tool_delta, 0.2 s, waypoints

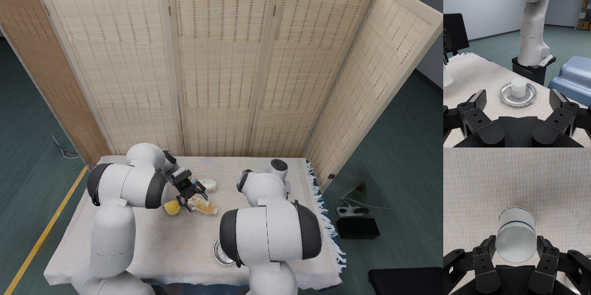R 238 1004 538, -2 100 2, -8 2 -100, 55. L -80 962 502, 65 30 -69, -73 0 -69, 85. Camera 1141, 2 74 67, 100 -3 0

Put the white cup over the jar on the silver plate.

R477545494497503500499 L501500500501500500501
